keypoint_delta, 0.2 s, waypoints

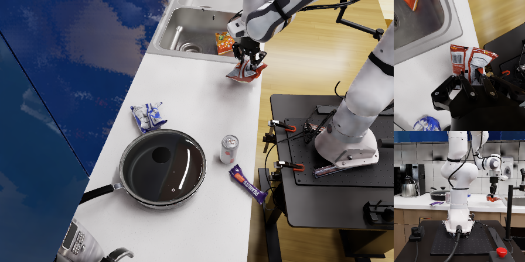R 199 815 930, 1 100 -1, 86 -2 -52, 37. Camera 898, 0 80 60, 100 0 0

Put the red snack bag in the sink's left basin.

R500462507494499504501500500
